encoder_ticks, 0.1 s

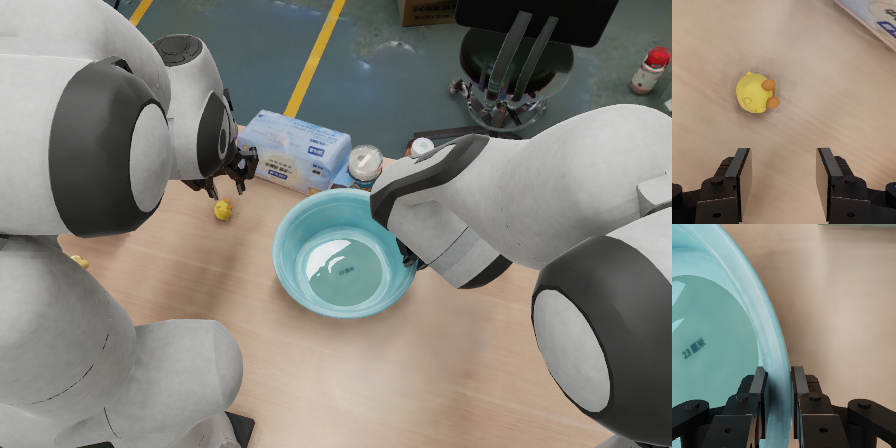R joints 49 4 -15 -155 59 163 -69, 362 -23 93, 5 32 -95, 4 -95 -32, 12. L joints 26 -4 -16 -157 -6 156 -58, 400 320 120, 5 -2 -100, 48 -88 4, 35. Camera -109 -14 968, 49 13 -86, 26 -97 0
2602,2088,1879,289,2722,3903,1260,12,2344,2000,1862,257,1976,3822,1386,35

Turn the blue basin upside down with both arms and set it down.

2602,2088,1879,289,2722,3903,1260,0,2293,1917,1912,234,1760,3728,1678,34
